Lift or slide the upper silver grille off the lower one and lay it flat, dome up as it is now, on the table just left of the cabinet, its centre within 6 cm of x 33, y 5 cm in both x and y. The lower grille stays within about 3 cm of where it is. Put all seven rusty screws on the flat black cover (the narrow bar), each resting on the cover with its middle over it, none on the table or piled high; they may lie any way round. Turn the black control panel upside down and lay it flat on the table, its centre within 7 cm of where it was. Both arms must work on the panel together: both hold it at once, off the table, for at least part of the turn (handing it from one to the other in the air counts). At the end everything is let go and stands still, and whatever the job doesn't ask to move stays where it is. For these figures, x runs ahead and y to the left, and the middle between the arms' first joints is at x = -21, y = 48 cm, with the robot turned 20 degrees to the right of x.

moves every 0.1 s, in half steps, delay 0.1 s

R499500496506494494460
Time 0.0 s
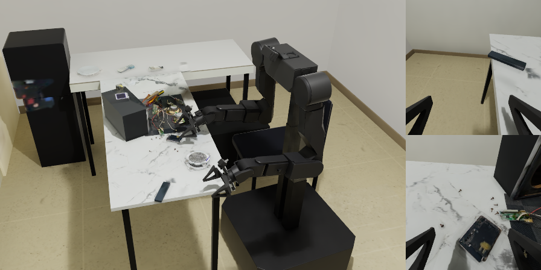C534 R469783682413538468466501594099e578778733 L504781572411535470467497594099e621779603

R496498492513490488460 L504504495
R494490487518484485460 L504504495
R485474482520478486460 L501502496
R483466481520478486468 L501502496
R485472482521478484484 L503502497
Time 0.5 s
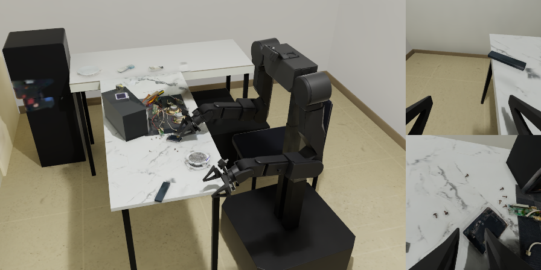C534 R470786680425557466455494589026e571777735 L504781572411535470467497594099e621779603

R488476479521478484500
R487478478521478484500
R487482478519478481500
R485486482521478482500
R486490485522480480500
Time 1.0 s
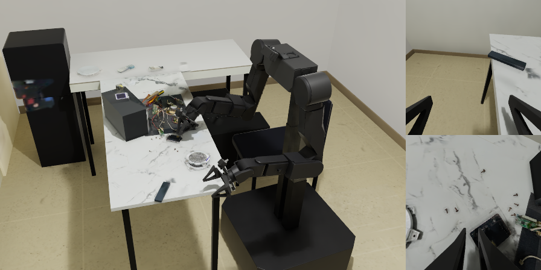C534 R469783675444576466438489577016e554774737 L504781572411535470467497594099e621779603

R488492485523480478500
R487490483522478480500
R486490486522478480500e412454513
R487494489523480478500e396432535
R485496495528480480500
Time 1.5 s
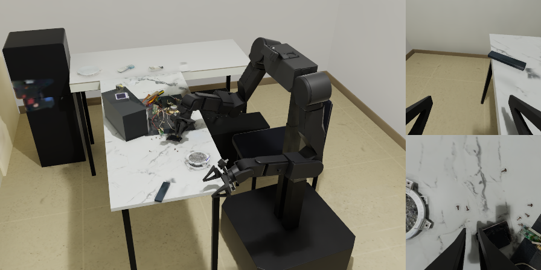C534 R469781669467590472422490561016e535766737 L504781572411535470467497594099e621779603

R484496496528480480500
R485496501530478481500e373360533
R485500501530480481500e391368508
R483504500530480481500
R485516499526484482500
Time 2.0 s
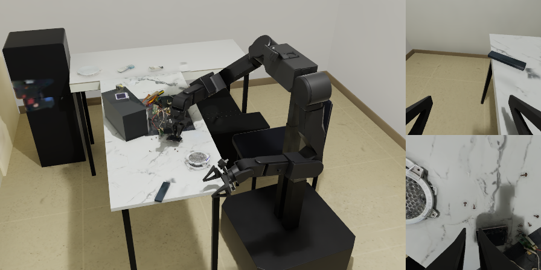C534 R468780665490599488410496543016e507739743 L504781572411535470467497594099e621779603

R487526502522488485500e453436466
R493524502515492486500e466452471
R492516499508496494500
R495512496
R501516492
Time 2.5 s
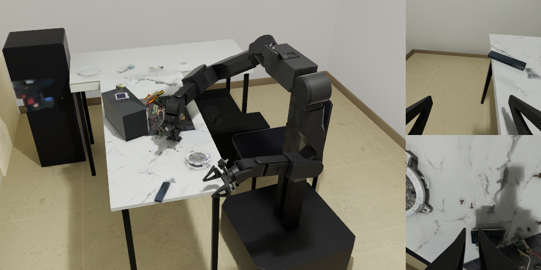C534 R466784666500600501407499536016e497726738 L504781572411535470467497594099e621779603

R503518491e483470489
R505520491e481462489
R498510506
R492500506
R495500509
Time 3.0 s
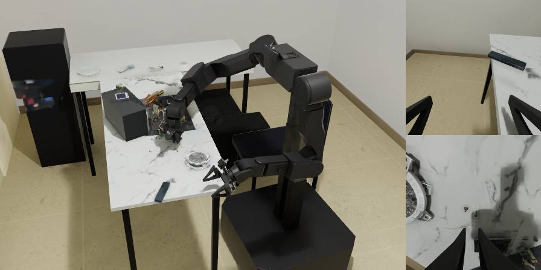C534 R467788663500600500406500533016e495723736 L504781572411535470467497594099e621779603

R495500507e496486501
R495498507
R492496510
R490494509
R491496507
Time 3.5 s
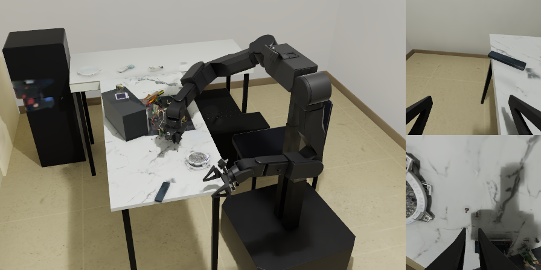C534 R468788663500600500406500533016e495722735 L504781572411535470467497594099e621779603

R494496506
R497498503
hold
hold
hold
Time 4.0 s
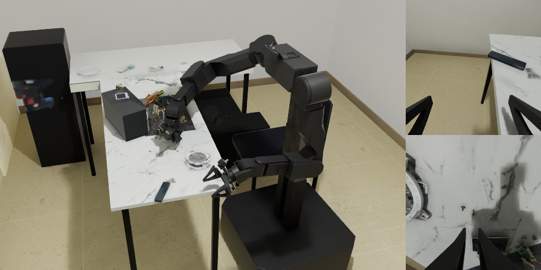C534 R467788664500600500406500534016e495721736 L504781572411535470467497594099e621779603

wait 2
R499518497
R497532497
R497540497
R503538492e491494478
R509528486e489488477
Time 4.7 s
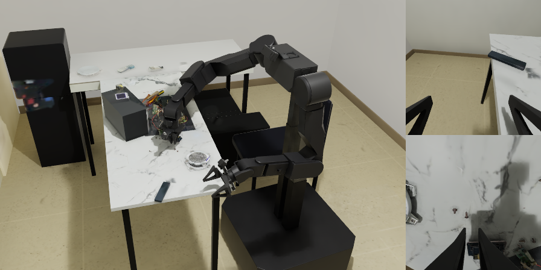C534 R464792666500600499407500537016e494721736 L504781572411535470467497594099e621779603

R514520486503494499500
R502506477
R504512478
R507518479e494496476
R511516483e491492478
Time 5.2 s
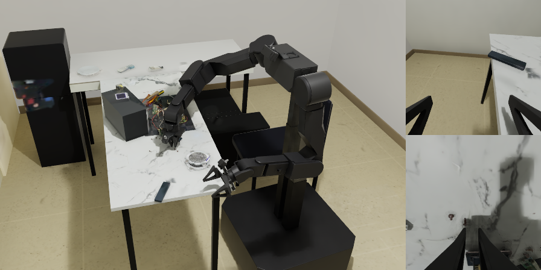C534 R464796666500600500407500537016e493720734 L504781572411535470467497594099e621779603

R512512485
R512518483
R512518483
R514516486
R514514486
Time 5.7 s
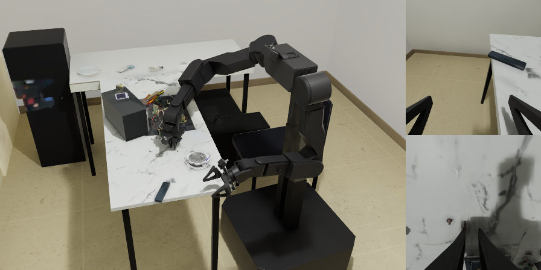C534 R463797666499600500407499536017e492718732 L504781572411535470467497594099e621779603

R515514488
R515514488
R515514488
R513512488
R513512492
R512512496
R511512498
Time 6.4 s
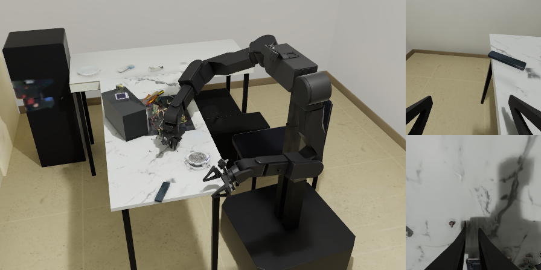C534 R464797664499600499407499536017e492718732 L504781572411535470467497594099e621779603

R511512498
R511512498
R511512498
R511512498
R511512498
R511512498
R511512500
R511512500
R507498498
R504484499
R506474494
R509468486
R505474485e491474495
R497480486e490472492
R494484494
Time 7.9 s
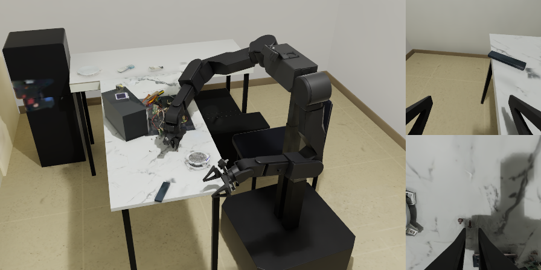C534 R466795664501600502406500535017e492716731 L504781572411535470467497594099e621779603

R496486492
R498488493
R499486491
R498486493
R496486492
R498490495
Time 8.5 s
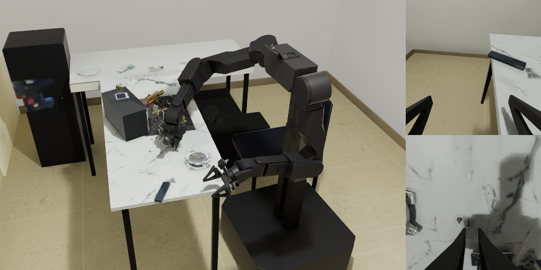C534 R466795664501600501406500535017e491715730 L504781572411535470467497594099e621779603

R499494497
R501496498
hold
R497498501
R497498501
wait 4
R500498500500490500514
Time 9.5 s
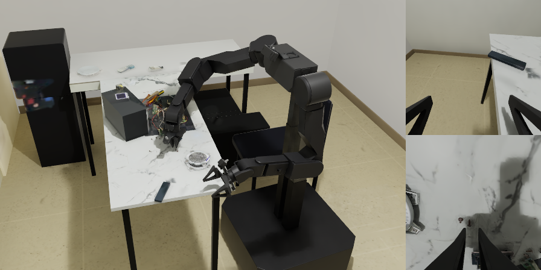C534 R466794663500600501406500534017e491714730 L504781572411535470467497594099e621779603

R500498500500480500514
R497498503502472501508
R495500509503466503500
R490506516507466505500
R492508516507464505500
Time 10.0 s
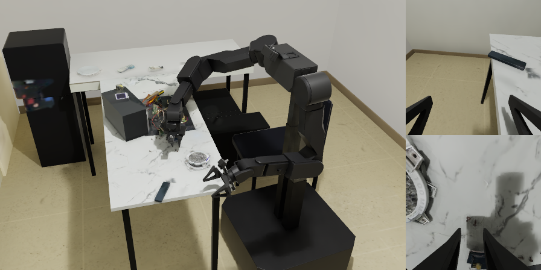C534 R468791661502600498401503512030e490712730 L504781572411535470467497594099e621779603

R491508514507464505500
R493506508505464504500
R494506506504464506500
R494506504504466506500
R494518504505480504500
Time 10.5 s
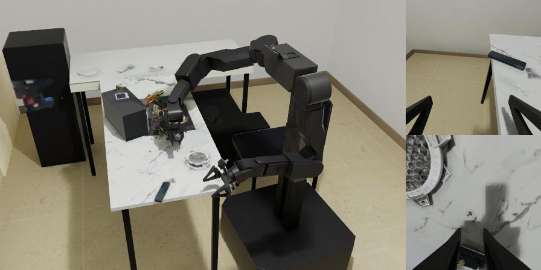C534 R468791662502600498402501479030e489708728 L504781572411535470467497594099e621779603

R494530504508494503500
R495530507508498503500
R499530508506498502500
R501530509506498502500
R503534510506498502500
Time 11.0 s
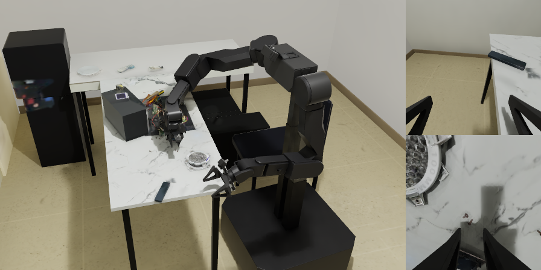C534 R466792661500600497403500475030e488708726 L504781572411535470467497594099e621779603

R507538509506496500500
R511542510507496498500
R509542512509498499500
R509536512508498501500
R509530510506496500500
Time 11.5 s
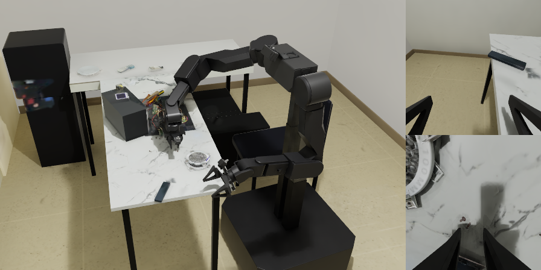C534 R465794661500600498403499475030e488709725 L504781572411535470467497594099e621779603

R511528510506496500500
R509526510506498500500
R511526510506496500500
R511526510507496498500
R510522508
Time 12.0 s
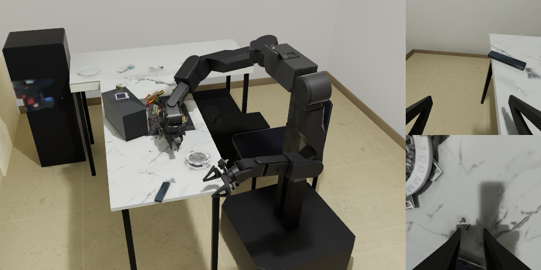C534 R466796662499600499403499474030e489710725 L504781572411535470467497594099e621779603

R504510501
hold
hold
hold
R497500501500500500470
R497500501500500500470
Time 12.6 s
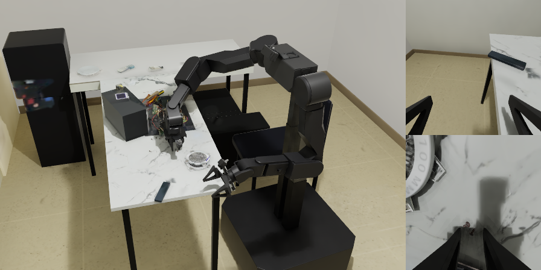C534 R467798662500600500404500473023e489711724 L504781572411535470467497594099e621779603

R499500502500500500484
R500500500500500500494
R500500500500500500494
R500500500500500500494
R499474497
R499448496497502501494
R497428461485510501494
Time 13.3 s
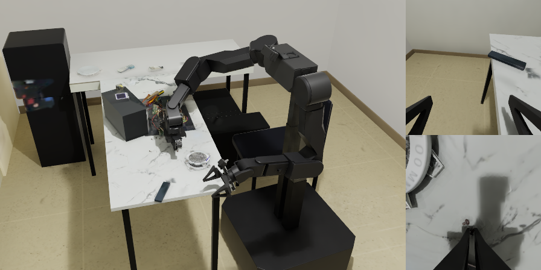C534 R467797663500600502404501473007e489710724 L504781572411535470467497594099e621779603

R484412431475518504494
R475430421473524505494
R481456417471520504494
R495478426477514500494
R496484422477514500494
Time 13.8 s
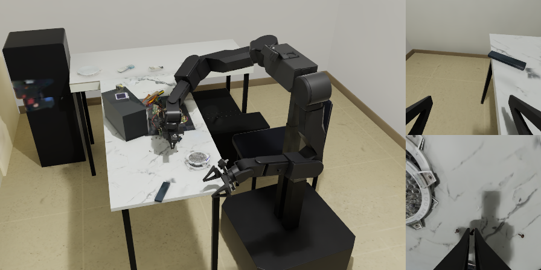C534 R464787649495599487401493488007e488709723 L504781572411535470467497594099e621779603

R493492423475520499494e506534477
R496498439481518500494e507534481
R493496436478516501494
R488492428476518502494
R486490438480518501494
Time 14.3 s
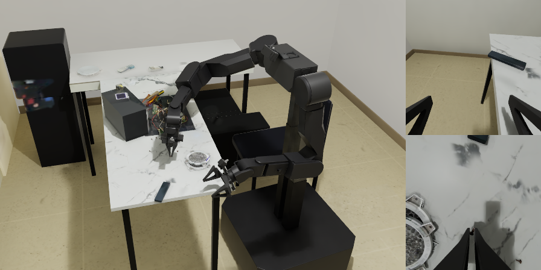C534 R462786632490595470400491504006e489714716 L504781572411535470467497594099e621779603

R491494435480516501494
R487494429478520503494
R489496441481516500494
R493494436481516500495
R484494433478522501495
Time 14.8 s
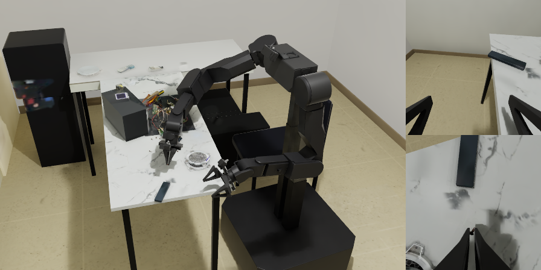C534 R460785616483589457402490520006e491720708 L504781572411535470467497594099e621779603

R487494440480516501495
R493496436480516501495e517532459
R485496435478522501495e520534456
R491498442480518497495
R493498438481516500495
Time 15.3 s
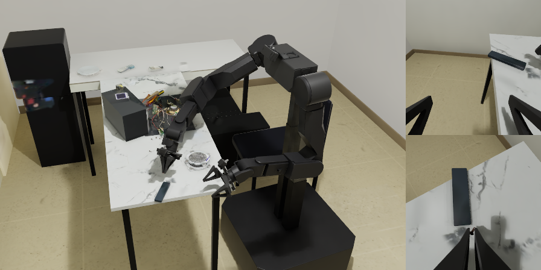C534 R457785600473580446407493536006e494726697 L504781572411535470467497594099e621779603

R481496436478522503495
R484500445483520500495
R493514453486514497495
R487520466487514500495
R485526478490514499495
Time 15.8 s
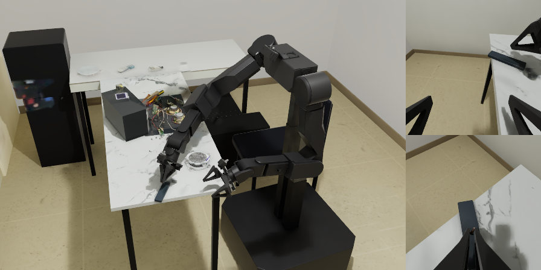C534 R456785585464570438412497547006e499729684 L504781572411535470467497594099e621779603

R490522481492512497495
R490514486494510498495
R492512493494506498495
R493514502
R493520508
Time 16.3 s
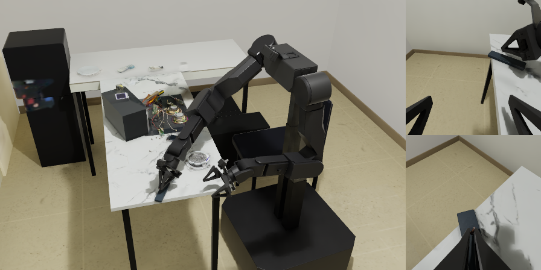C534 R454789580460567437415498553006e502730677 L504781572411535470467497594099e621779603

R496518505
R500510500
R501506498
R498508499
R497508501
